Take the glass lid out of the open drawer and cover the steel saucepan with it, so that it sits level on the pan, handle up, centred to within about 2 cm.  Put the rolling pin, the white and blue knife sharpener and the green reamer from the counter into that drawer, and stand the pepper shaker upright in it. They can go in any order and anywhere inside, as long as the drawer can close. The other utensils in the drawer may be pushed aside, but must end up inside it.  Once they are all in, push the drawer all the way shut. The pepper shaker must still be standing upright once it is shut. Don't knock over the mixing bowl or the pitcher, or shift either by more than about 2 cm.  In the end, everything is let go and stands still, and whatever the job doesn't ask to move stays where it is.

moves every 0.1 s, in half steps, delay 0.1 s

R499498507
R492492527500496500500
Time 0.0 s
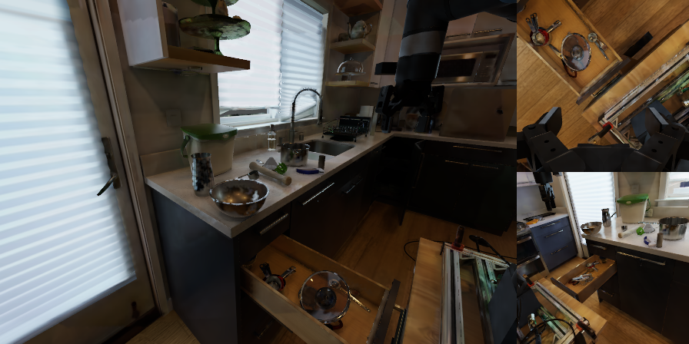C520 R587519376501600495599499512085

R486486558500492500500
R477480593500488500500
R472480623501486502500
R470484652501484502500
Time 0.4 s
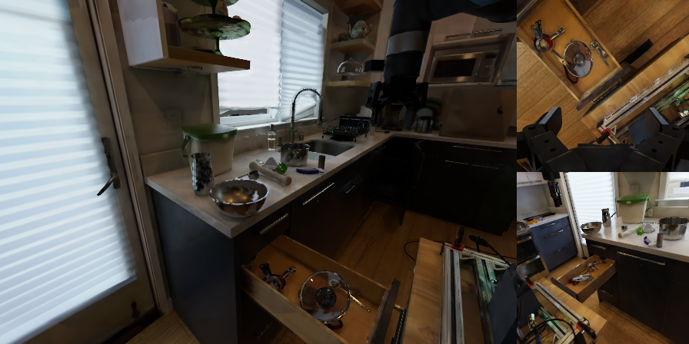C520 R583516388501600496599500517085

R469492676501482502500
R471506697500480500500
R474522714503478501500
R481542726503476501500
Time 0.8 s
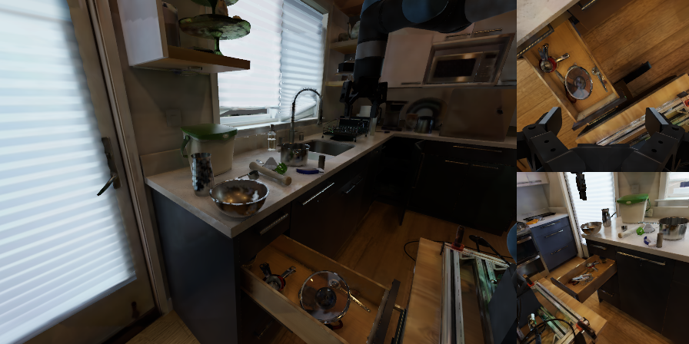C520 R578515421500600497596500528085

R488560731503476501500
R499580731500476500500
R507598723500476500500
R516614711500476500500
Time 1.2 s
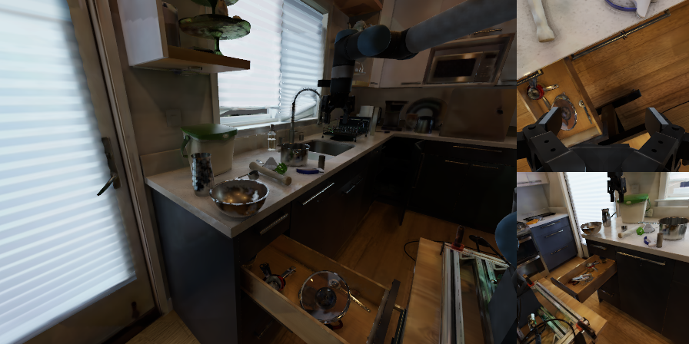C520 R576526463500600498591501542085

R524624692500476500500
R530628672500478500500
R533626647502482499500
R532618621502484499500
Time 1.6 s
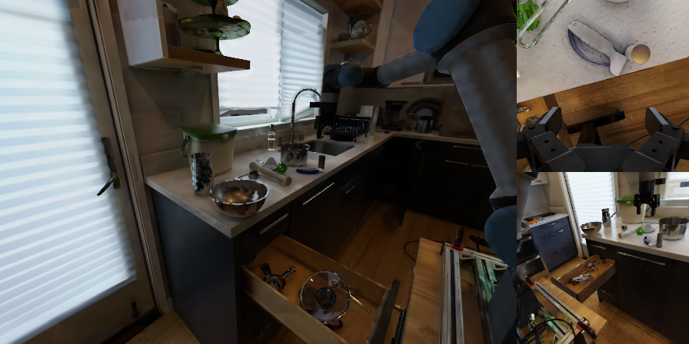C520 R579547497500600499583501555085

R529600594500488500500
R525578568500490500500
R516552541
R507526517
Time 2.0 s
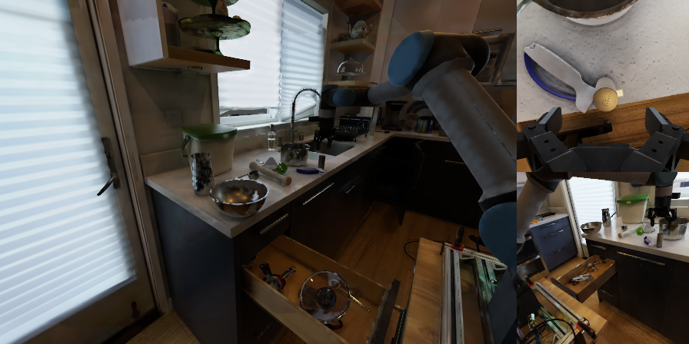C520 R584564514500600500579500561085

R503510503
R504506498
R504504498
R502504499
R502504499
R502504499
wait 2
R498512496498498501488
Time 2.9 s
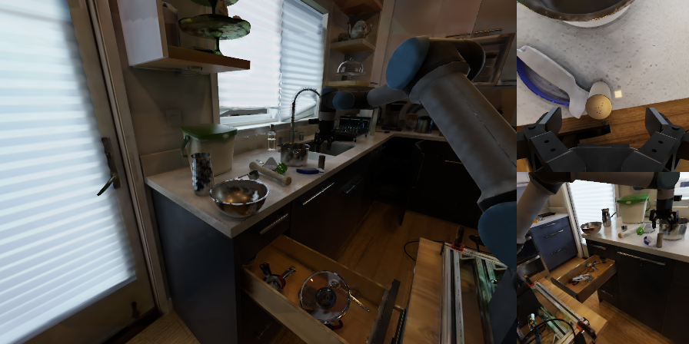C520 R585566515500600500579500562085

R496524495498498501488
R496532495500500500477
R494534496500500500488
R496532495500500500489
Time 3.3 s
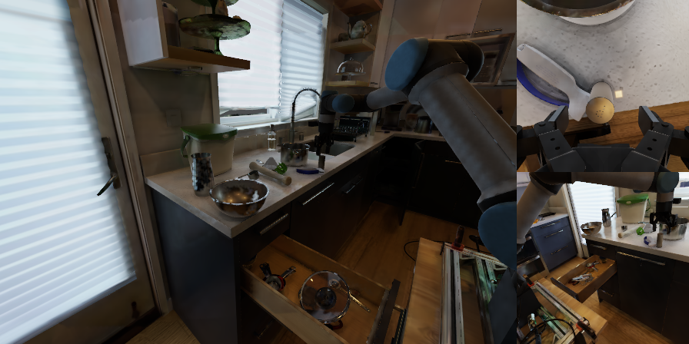C520 R584569515500600500578500562066

R495530498
R497528497
R497528499
R497522497
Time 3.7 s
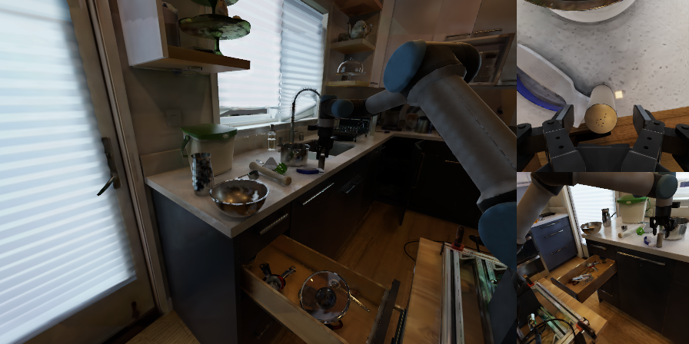C520 R584574515500600500578500562061

R497518499
R497516499
R497514499
R497510499
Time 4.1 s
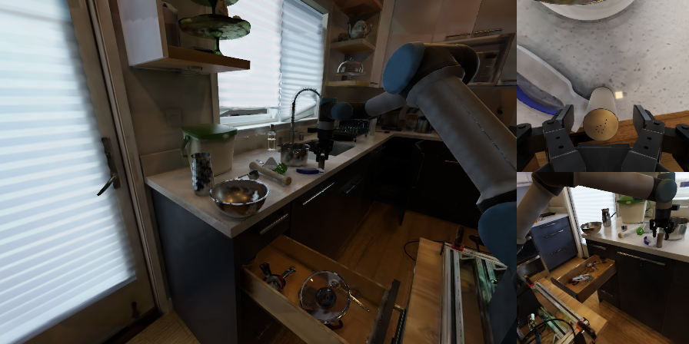C520 R584577515500600500578500562061

R497506497
R497506497
R497506497
hold
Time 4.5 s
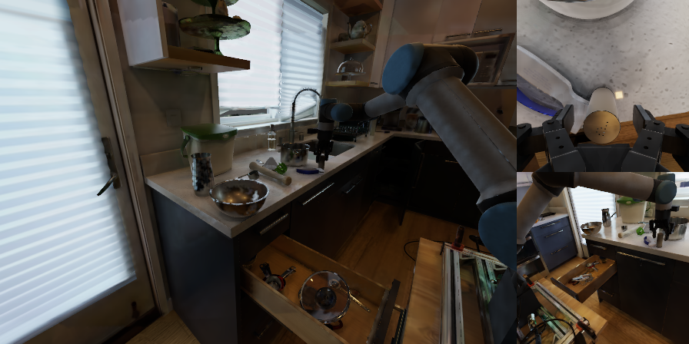C520 R584578515500600500578500562061

hold
hold
R500502500500500500460
R500502500500500500460
R500502500500500500460
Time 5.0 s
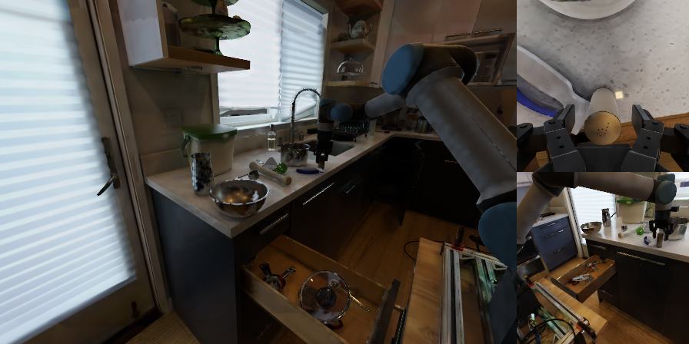C520 R584578515500600500578500562051

R500500500500500500460
R500500500500500500470
R500500500500500500470
R500500500500500500470
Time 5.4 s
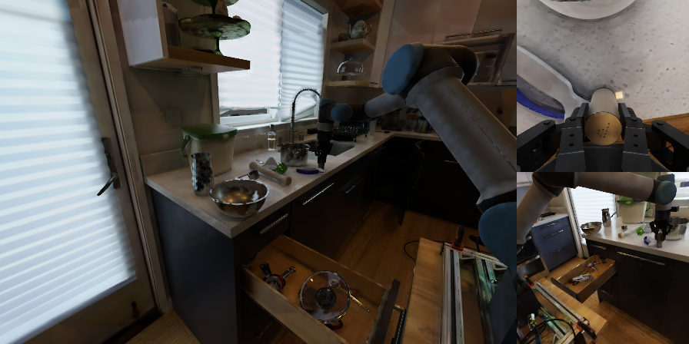C520 R584578515500600500578500562030

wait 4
R500488500
R500476500
R500476500
R501470502
R499464503
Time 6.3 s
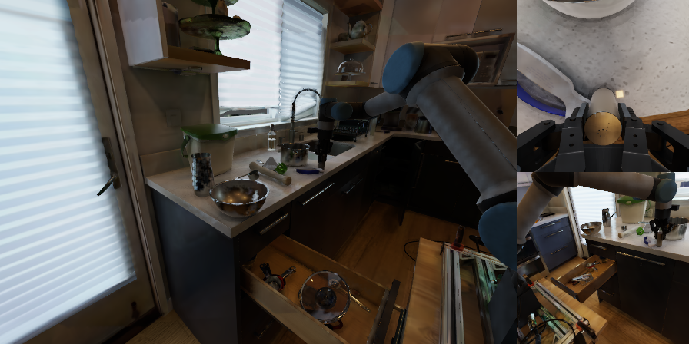C520 R584577514500600499578501562030

R500464504
R500474504
R500482504
R500484504
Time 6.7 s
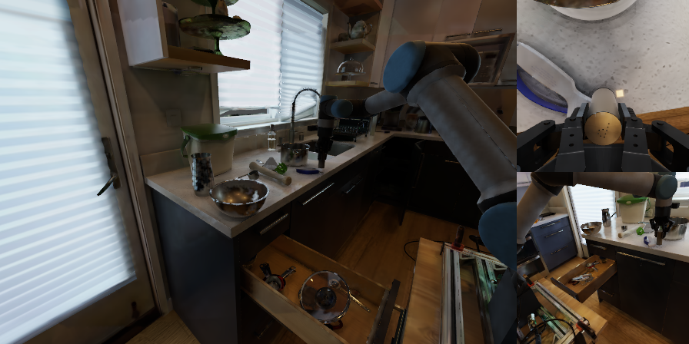C520 R584574514500600499578501562030

R502484504
R501490502
R500494500
hold
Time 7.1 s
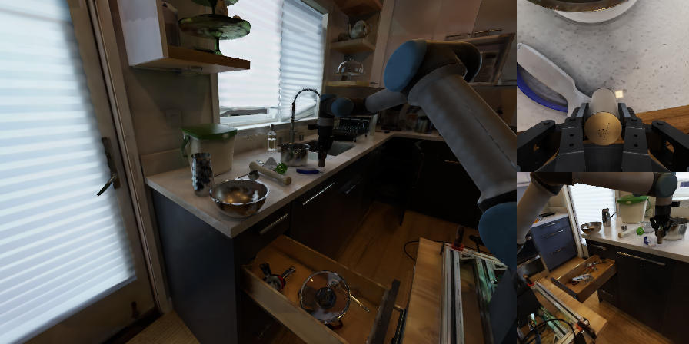C520 R584573514500600500578500562030

hold
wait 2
R499496494
R495490474502498499490
R492480445506496499490
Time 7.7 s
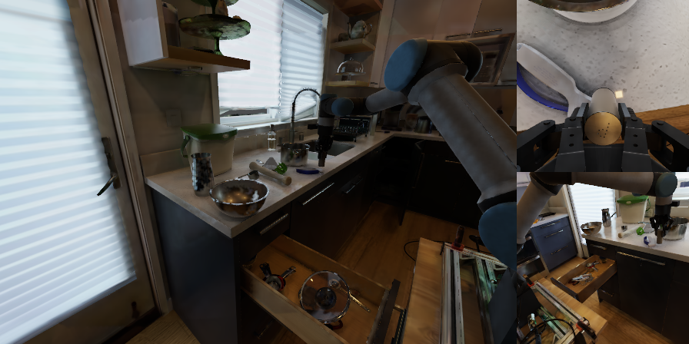C520 R584572514500600500578500562030

R489474413509492501490
R489470394511492500490
R492474384509492501490
R494480385509492501490
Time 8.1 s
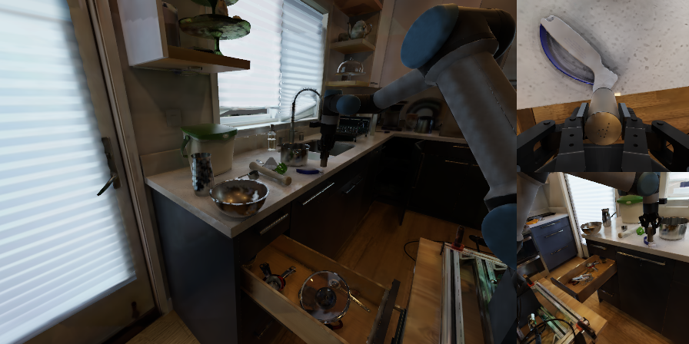C520 R582568498500600505576497565030

R497486401509492501490
R498492434506494499490
R498498470
R499500492
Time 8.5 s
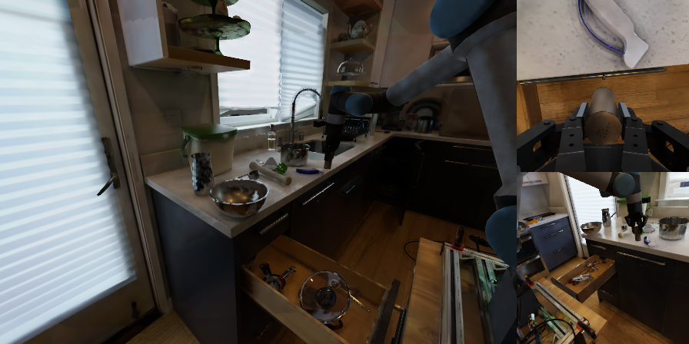C520 R581565482499599510573494568030

hold
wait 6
R492512492
R471540467
R441582429496498502490
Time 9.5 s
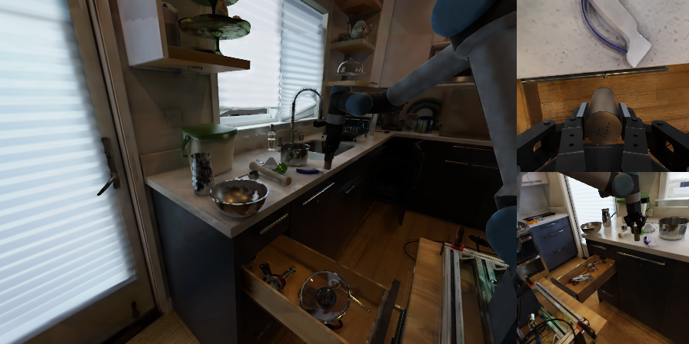C520 R580566481499599510573494568030

R414620385
R399648341494496501490
R396662299494496501490
R410666260494496501490
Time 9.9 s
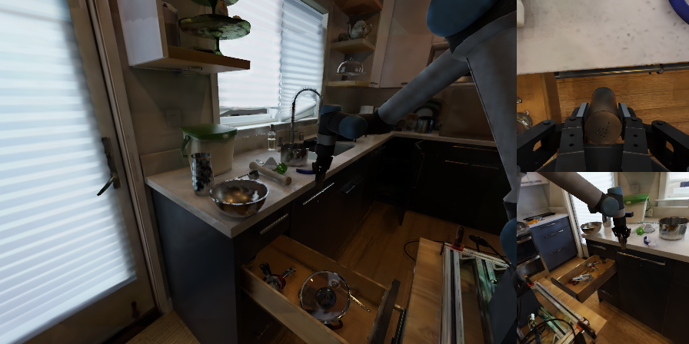C520 R565587459498600508572496570030

R448606337
R465596321496498500490
R481596288496496500490
R486586310496496500490
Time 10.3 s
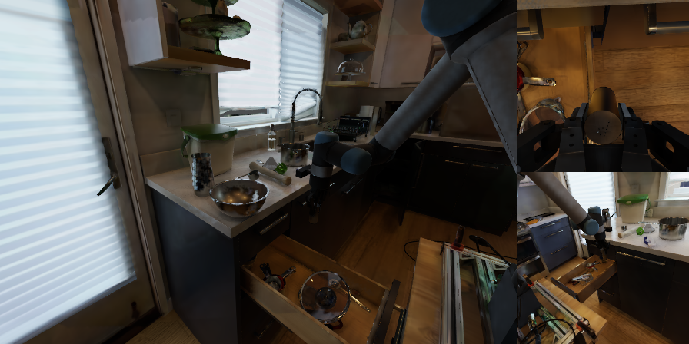C520 R555608423498600505570498571030

R505568315496496500490
R523558299495496498490
R547564234492496497490
R560540274495496498490
